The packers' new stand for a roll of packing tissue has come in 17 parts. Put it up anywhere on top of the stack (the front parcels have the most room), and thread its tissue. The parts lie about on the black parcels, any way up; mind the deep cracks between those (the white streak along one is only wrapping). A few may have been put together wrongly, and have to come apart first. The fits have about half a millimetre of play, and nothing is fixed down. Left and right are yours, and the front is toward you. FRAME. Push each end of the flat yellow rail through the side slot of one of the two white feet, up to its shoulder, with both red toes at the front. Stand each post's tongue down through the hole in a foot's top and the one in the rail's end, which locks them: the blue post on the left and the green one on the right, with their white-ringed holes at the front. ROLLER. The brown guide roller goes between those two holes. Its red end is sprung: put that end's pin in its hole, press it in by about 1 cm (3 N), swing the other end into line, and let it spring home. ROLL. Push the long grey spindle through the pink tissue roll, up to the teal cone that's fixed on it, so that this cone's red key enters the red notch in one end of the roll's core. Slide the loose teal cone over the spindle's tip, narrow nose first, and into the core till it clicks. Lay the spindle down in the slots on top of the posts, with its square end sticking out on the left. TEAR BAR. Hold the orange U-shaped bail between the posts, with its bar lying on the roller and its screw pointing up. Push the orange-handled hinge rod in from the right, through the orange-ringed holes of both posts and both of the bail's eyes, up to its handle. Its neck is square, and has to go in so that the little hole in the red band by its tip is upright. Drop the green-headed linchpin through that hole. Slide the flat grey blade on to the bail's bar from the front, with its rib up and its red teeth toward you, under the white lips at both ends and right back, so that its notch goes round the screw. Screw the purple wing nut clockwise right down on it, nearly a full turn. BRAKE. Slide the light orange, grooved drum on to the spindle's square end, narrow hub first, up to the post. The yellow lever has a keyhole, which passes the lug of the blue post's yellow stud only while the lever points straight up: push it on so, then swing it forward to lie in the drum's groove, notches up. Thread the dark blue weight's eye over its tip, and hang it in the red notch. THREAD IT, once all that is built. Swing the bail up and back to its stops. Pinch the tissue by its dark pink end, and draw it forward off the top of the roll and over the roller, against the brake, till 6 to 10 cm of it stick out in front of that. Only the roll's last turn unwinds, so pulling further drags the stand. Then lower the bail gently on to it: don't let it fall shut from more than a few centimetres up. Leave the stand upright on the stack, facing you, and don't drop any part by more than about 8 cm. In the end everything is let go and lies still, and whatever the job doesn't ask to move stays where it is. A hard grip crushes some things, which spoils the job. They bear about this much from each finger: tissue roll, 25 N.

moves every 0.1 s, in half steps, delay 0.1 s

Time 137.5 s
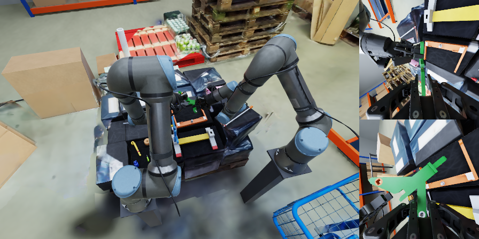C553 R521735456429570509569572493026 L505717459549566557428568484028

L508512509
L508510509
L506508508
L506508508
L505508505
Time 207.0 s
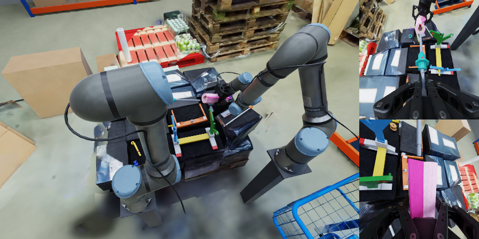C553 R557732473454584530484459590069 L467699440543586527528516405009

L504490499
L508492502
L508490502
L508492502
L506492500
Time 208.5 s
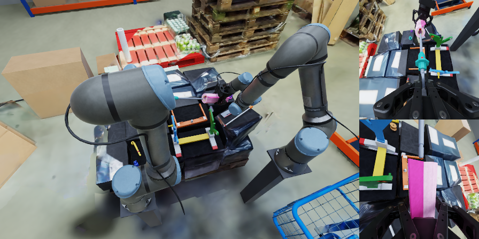C553 R557732473454584530484459590069 L471696440543586527528516405009

L506498502
L504498501
L506498502
L504498501
hold
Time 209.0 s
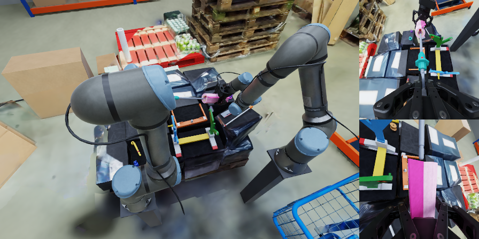C553 R557732473454584530484459590069 L472695440543586527528516405009

hold
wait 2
R491496495 L511504505
R479490492 L521508508
R477490491 L523510509
R475486493 L523510509
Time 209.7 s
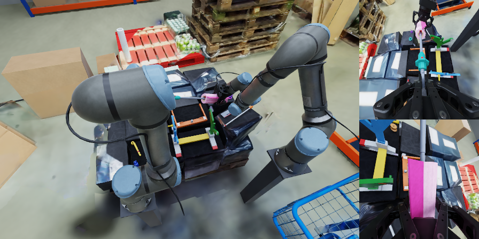C553 R555732472454584529484460590069 L474696441543586527528516405009

R473486494 L524510509
R474486495 L523510509
R475486493 L521510508
R473484492 L522510510
R473484492 L521508508
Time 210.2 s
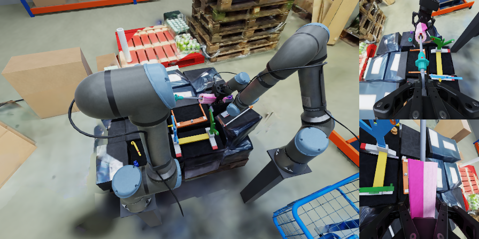C553 R550730471454584529484460590069 L479698443543586527528516405009

R476486495 L521508508
R474486495 L521510508
R474486495 L523510509
R477486493 L521510508
R479488494 L519508507
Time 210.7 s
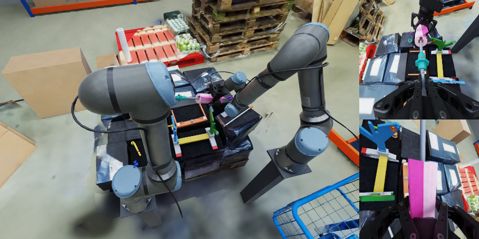C553 R545728469454584529484460590069 L484700445543586527528516405009

R478488496 L517508507
R480488496 L515506506
R482488497 L513506506
R485490496 L513506506
R484490498 L511506505
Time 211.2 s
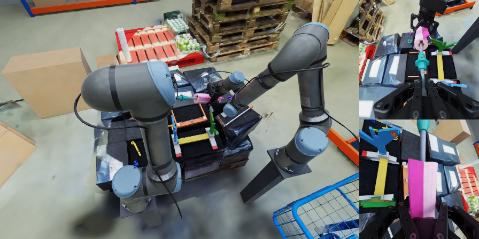C553 R542726467454584529484460590069 L488702446543586527528516405009

R486490498 L511506505
R486490498 L509506505
R488492499 L509504505
R490492499 L507504504
R492492500 L506502502
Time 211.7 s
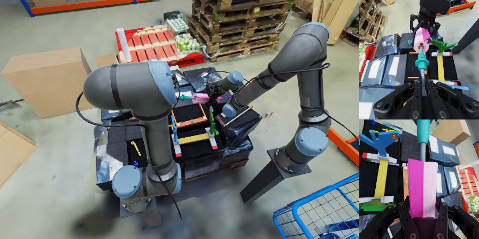C553 R539725467454584529484460590069 L490703447543586527528516405009

R492492500 L506504502
R490492499 L506502502
R490492499 L505504504
R492494498 L505502504
R492494500 L505502504
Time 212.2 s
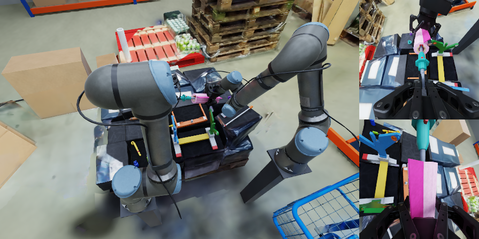C553 R538725466454584529484460590069 L491703448543586527528516405009

R492494500 L506502502
R492492500 L504502501
R492492500 L504504501
R492492500 L503504503
R492494500 L505504504
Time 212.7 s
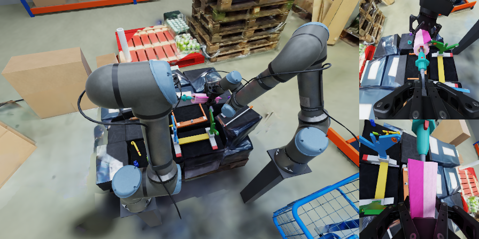C553 R537724466454584529484460590069 L493704448543586527528516405009

R492494500 L505502504
R492494500 L506502502
R494494500
R496494501
R496494501
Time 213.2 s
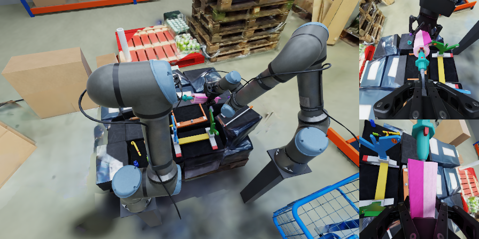C553 R536724465454584529484460590069 L494704448543586527528516405009

R496494501
R498496499
hold
hold
hold
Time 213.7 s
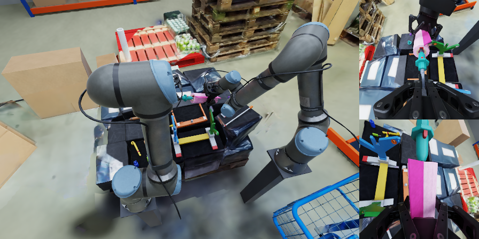C553 R535723465454584530484459590069 L494704448543586527528516405009

hold
L502502501
L502502501
L504504501
L504504499499498502491
L506504500
L504502499
hold
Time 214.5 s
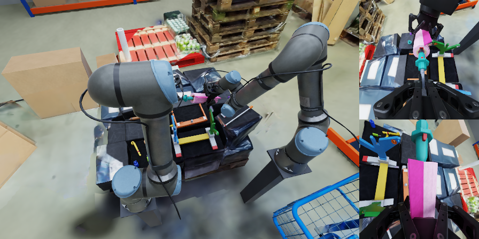C553 R536723465454584530484459590069 L494705448542587527529516406009

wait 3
L504502501
L510504503
L512504503
L512504503
L509504505
L509504505
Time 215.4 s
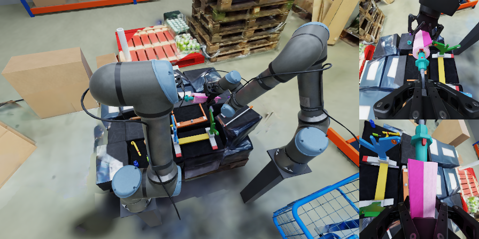C553 R536723465454584530484459590069 L496706449542587527529516406009

L509504505
L510504503
L513506504
L515508504
L513506504
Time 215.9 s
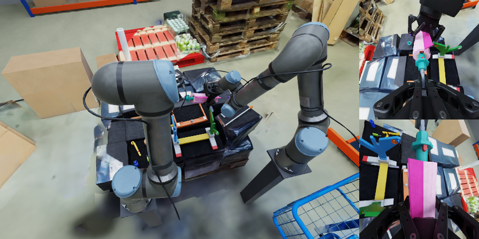C553 R536723465454584530484460590069 L499707450542587527529516406009

L512506503
L510504503
L512506503
L508504502
L508504502
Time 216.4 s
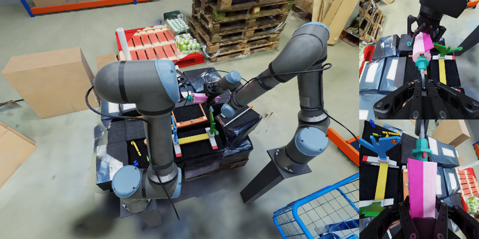C553 R536723465454584530484460590069 L501708451542587527529516406009

L508504502
L510504503
L508504502
L508504502
L504502501
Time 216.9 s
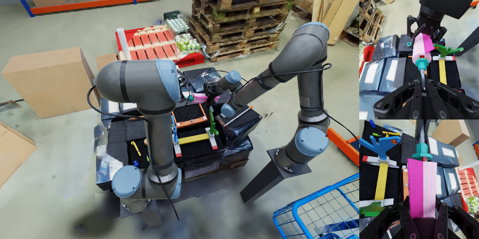C553 R536723465454584530484460590069 L503708452542587527529516406009

L504502501
L504502501
L506502502
L506502502
L504502501
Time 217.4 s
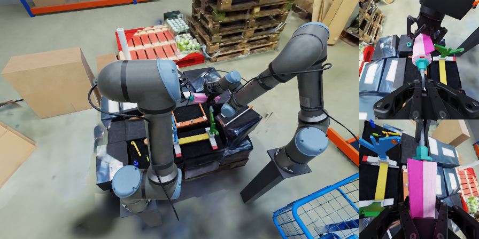C553 R536723465454584530484460590069 L504709452542587527529516406009

L504502501
L504502501
L506502502
L506504502
L504502501
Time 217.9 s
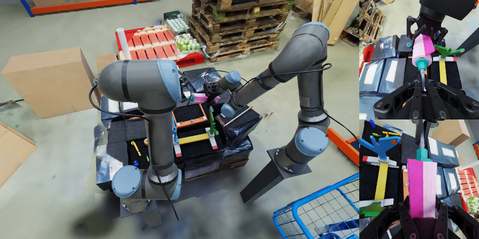C553 R536723465454584530484459590069 L505709452542587527529516406009

L504502501
L506502500
L506502500
L504502499
hold
hold
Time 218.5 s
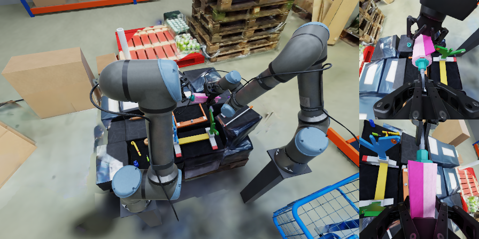C553 R536723466454584530484459590069 L506710453541587527529516406009

L502500499500500500515
L502500499500500500515
L502500499500500500515
L501502498500500500505
hold
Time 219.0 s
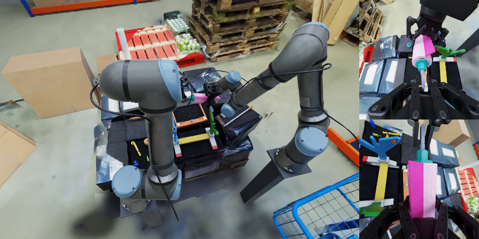C553 R535723465454584530484460590069 L506710453541587528529516406024

hold
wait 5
L494490498
L489478495
L489480495
L489478495
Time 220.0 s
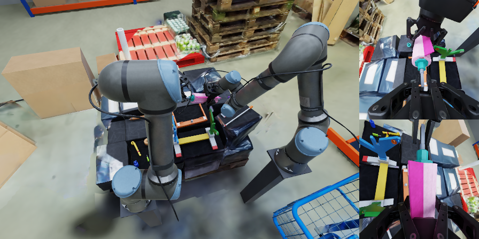C553 R536723465454584530484459590069 L505708452541587527529516406024

L489478495
L485468494
L487474494
L485474494
L486472492
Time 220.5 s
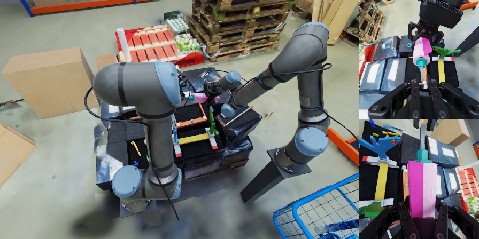C553 R536723465454584530484459590069 L503703450541587527529516406024

L484468491
L488472492
L490484497
L496494501
hold
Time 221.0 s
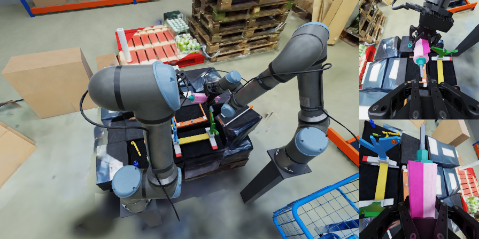C553 R536723465454584530484459590069 L501698449541587527529516406024

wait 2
R510494495
R518490488
R525486484
R527488485
R527486485
R528486483
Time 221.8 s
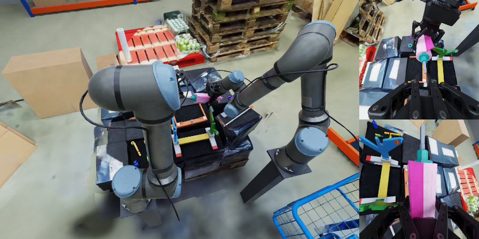C553 R540721463454584530484459590069 L500698449541587528529516406024

R525486484
R525488484
R523484486
R522480488
R522478488
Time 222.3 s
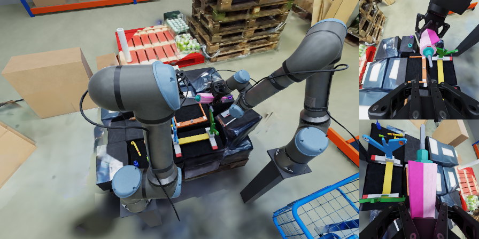C553 R545717460454584530484459590069 L500698449541587528529516406024

R522478488
R520478487
R522478488
R522480488
R520482487
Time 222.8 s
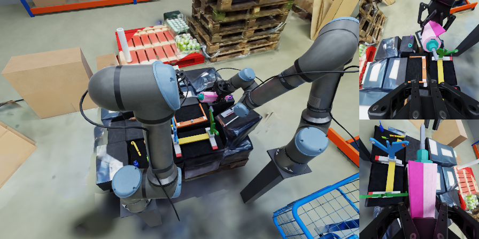C553 R550712457454584530484459590069 L500698449541587528529516406024

R518480488
R520478489
R519474491
R519476491
R519474491
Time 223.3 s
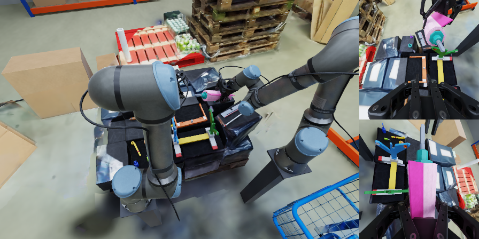C553 R554706455454584530484459590069 L500698449541587528529516406024

R521476491
R519474491
R517478490
R519478491
R521478493
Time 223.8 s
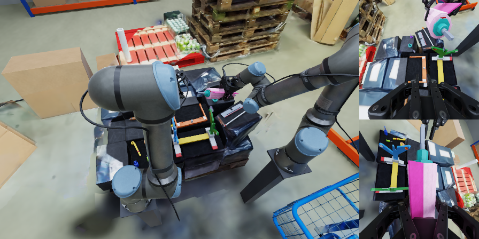C553 R558700453454584530484459590069 L500698449541587528529516406024

R520476495
R520476495
R520476495
R521476493
R521474493
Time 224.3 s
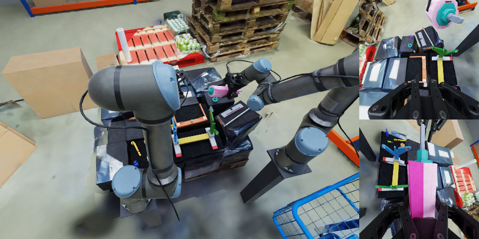C553 R562695452454584530484459590069 L500698449541587528529516406024

R520478495
R523482500
R524486503
R528484504
R528484504
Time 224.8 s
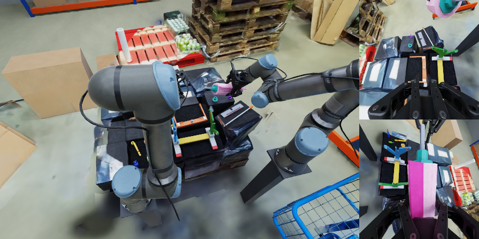C553 R567690452454584530484459590069 L500698449541587528529516406024

R528484504
R528484504
R527482506
R522486504
R512492503
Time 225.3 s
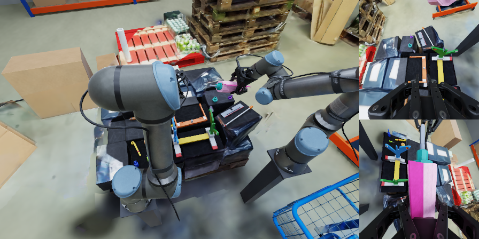C553 R573686453454584530484459590069 L500698449541587528529516406024

hold
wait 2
L502500501
L504502507501506502500
L507504519505512505500
L513508529509520507500
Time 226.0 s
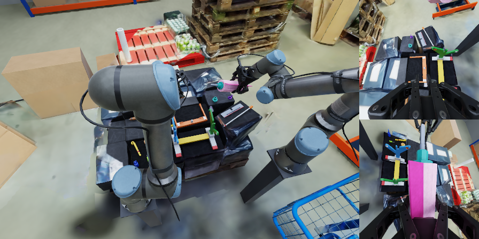C553 R574685453454584530484459590069 L501698450541587527527517405024

L516512538512524510500
L520514545514530510500
L526518555517536513500
L530522561518540516500
L535528566520544518500
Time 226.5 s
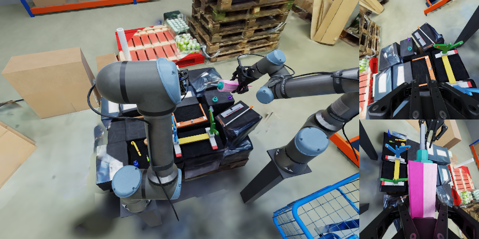C553 R574685453454584530484459590069 L505700460540587528503529404024

L538532569522548519500
L544536573524552519500
L549542574526554520500
L556548574525556522500
L560552575527558522500
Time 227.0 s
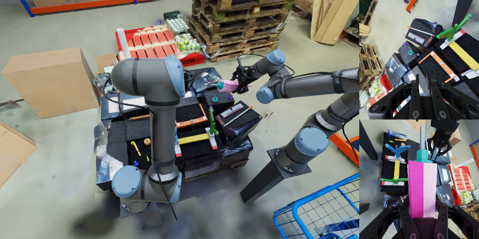C553 R574686453454584530484459590069 L514708477538588528462543418024

L565556573526560524500
L565562571528562525500
L571566566528562525500
L572570562528562525500
L575574557526562524500
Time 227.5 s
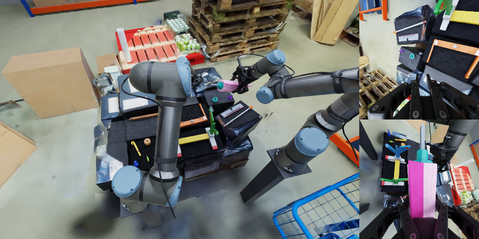C553 R574686453454584530484459590069 L529721493535589530422546457024

L575576551526562524500
L575578544526560524500
L573576537527558522500
L572576533527554522500
L569574526525552522500
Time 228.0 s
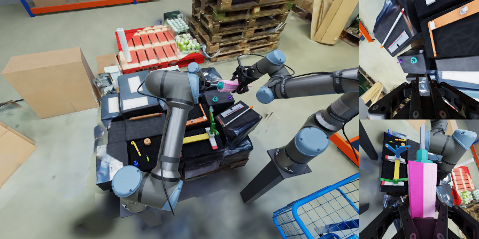C553 R574686453454584530484459590069 L545737505534588533406533508024

L567572521523550521500
L560568515521546521500
L555564512520542518500
L552560507518538518500
L545554504515534515500
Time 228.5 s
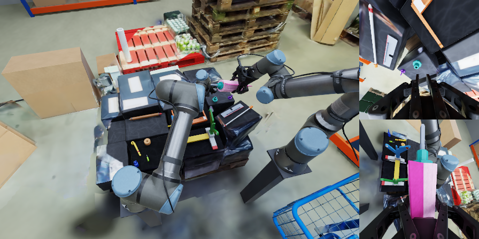C553 R574686453454584530484459590069 L559752509533587536412513546024

L539546501513528512500
L529538500510522509500
L523528498507516506500
L513518498503510505500
L507510496
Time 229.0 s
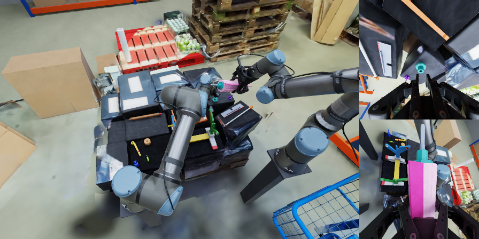C553 R574686453454584530484459590069 L566760510533587538422502563024

L503506497
L502506499
L502506499
L501504498
hold
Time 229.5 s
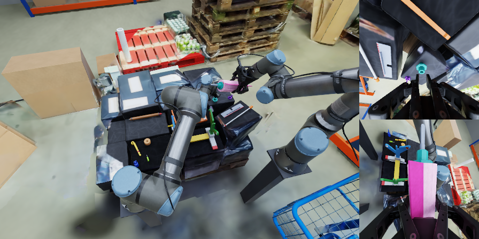C553 R574686453454584530484459590069 L567761510533587537423501564024

hold
hold
hold
L505508505502498501516
L510518509502498501516
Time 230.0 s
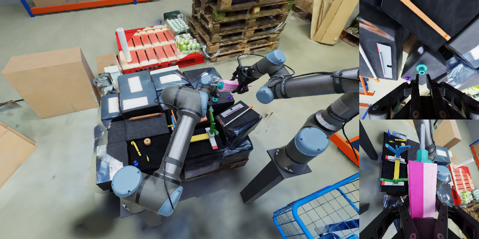C553 R574686453454584530484459590069 L567761510532587537423501564024

L512528510500496500515
L510528507
L509526507
L509524507
L507522506500498500500
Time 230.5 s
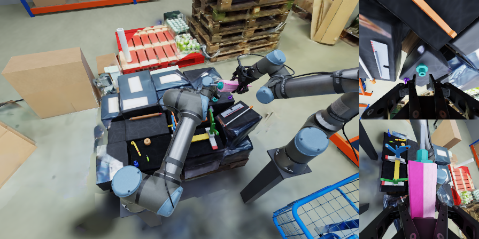C553 R574686453454584530484459590069 L569766512532587538422501562040

L507520506
L505518504
L505516504
L504514501500498500500
L503512503
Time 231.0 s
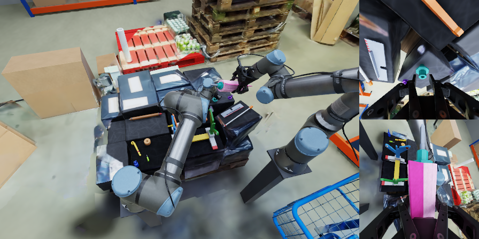C553 R574686453454584530484459590069 L571769513531587539421501562040

L503512503
L503512503
L504512501
L502510501
L501510502
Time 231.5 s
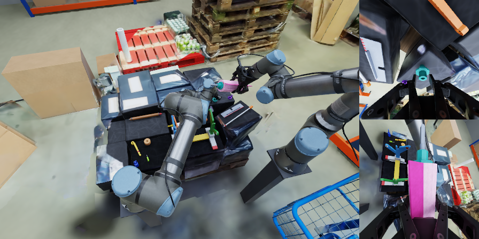C553 R574686453454584530484459590069 L571771514531586539421501561040

L501510502
L501510502
L502508501
L502508501
L502508501
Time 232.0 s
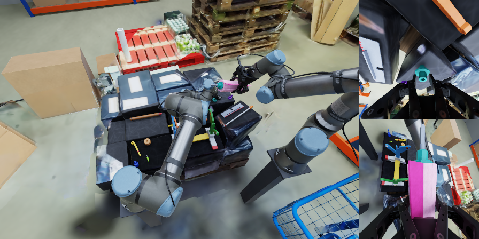C553 R574686453454584530484459590069 L572773515531586539421501561040

L502508501
L502508501
L502508501
L502510501
L502510501
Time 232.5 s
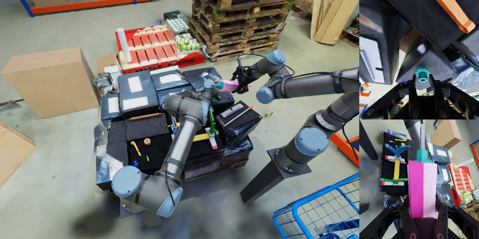C553 R574686453454584530484459590069 L572774516531586539421501561040

L502508501
L501506498
L501504498
L499504498
hold
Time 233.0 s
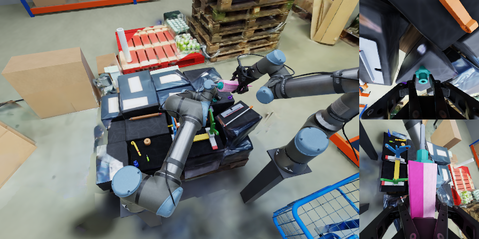C553 R574686453454584530484459590069 L572774516531587539421501561040

hold
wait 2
L500502500500500500460
L500502500500500500460
L500500500500500500461
L500500500500500500475
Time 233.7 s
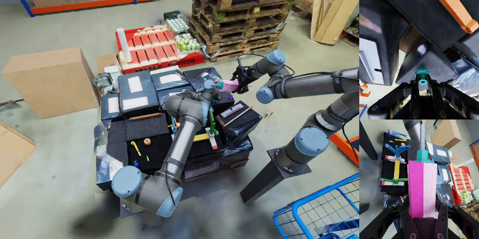C553 R574686453454584530484459590069 L572775516531587539421501561025

L500500500500500500475
L500500500500500500475
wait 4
L500488500
L500476500
L500476500
L501474502
L501472502
L501462502
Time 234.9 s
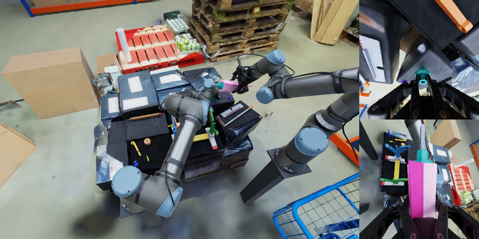C553 R574686453454584530484459590069 L572771515531587539421501561025

L500462500
L500474500
L500476500
L502472501
L500462500
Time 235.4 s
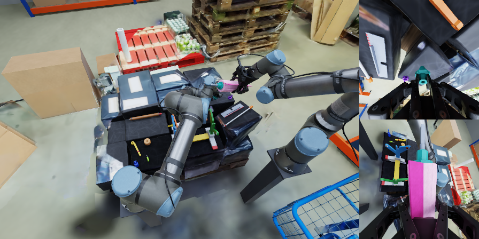C553 R574686453454584530484459590069 L572765515531587539421501561025

L502462501
L500476500
L501488502
hold
L501494502
